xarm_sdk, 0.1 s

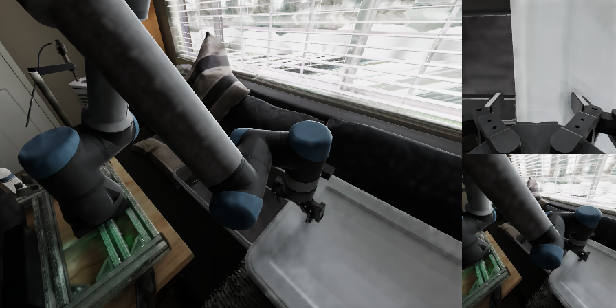R 409 -411 299, 16 5 -99, 0 -100 -5, 85. Camera 67 -539 782, 52 59 -62, 71 -70 -6
arm.set_servo_cartesian([408.9, -411.2, 299.0, -177.0, -9.0, -0.2])
arm.set_gripper_position(849)

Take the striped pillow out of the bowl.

arm.set_servo_cartesian([406.7, -411.7, 310.0, -177.2, -8.8, -0.2])
arm.set_gripper_position(850)
